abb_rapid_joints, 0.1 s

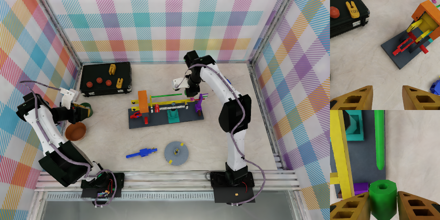R joints 23 121 118 -75 -7 -76, 412 -113 150, 13 18 -98, 98 14 15, 26. L joints 40 77 73 -81 50 63, 258 355 239, 54 -55 -64, -51 -82 26, 29. Camera -163 1 960, 50 1 -87, -1 -100 -1
T_ROB_R: MoveAbsJ [22.6,121.5,117.7,-75.2,-6.5,-75.7], vmax, fine, tool0;
T_ROB_R: g_MoveTo 25.8;
T_ROB_L: MoveAbsJ [40.5,76.9,73.4,-80.7,50.5,62.8], vmax, fine, tool0;
T_ROB_L: g_MoveTo 29.2;

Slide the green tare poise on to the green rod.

T_ROB_R: MoveAbsJ [23.1,122.5,117.7,-75.0,-7.8,-74.4], vmax, fine, tool0;
T_ROB_R: g_MoveTo 0.0;
T_ROB_L: g_MoveTo 30.0;
